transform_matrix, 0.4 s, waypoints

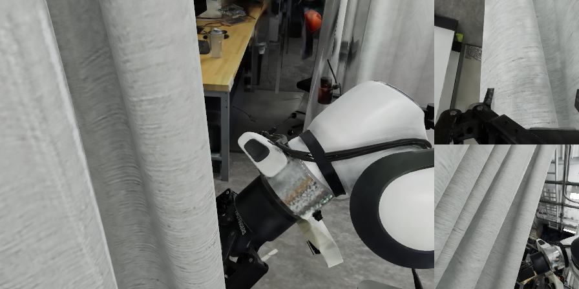R 458 79 336, 60 37 -71, -52 85 0, 88. Camera 307 372 736, 31 -80 -51, -93 -36 0
matrix: -0.602 -0.523 0.604 0.458 -0.373 0.852 0.367 0.079 -0.706 -0.004 -0.708 0.336; gripper: 0.088

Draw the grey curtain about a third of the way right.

matrix: -0.602 -0.523 0.604 0.498 -0.373 0.853 0.366 0.095 -0.706 -0.005 -0.708 0.336
